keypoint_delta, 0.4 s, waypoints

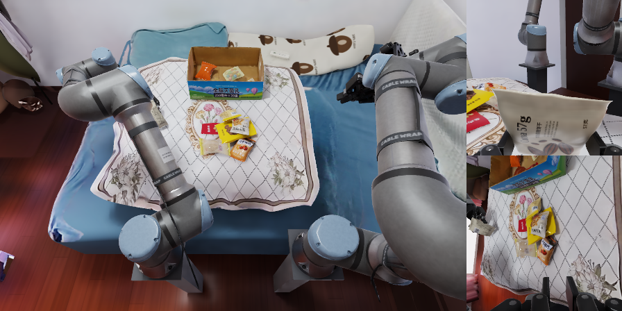R 321 602 579, -65 73 23, 75 66 1, 20. L -351 841 713, 70 15 -70, -71 0 -71, 72. Camera 931, -2 85 53, 100 2 0

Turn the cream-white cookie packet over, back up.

R500500500497497500503503500 L495498505495509496504510505
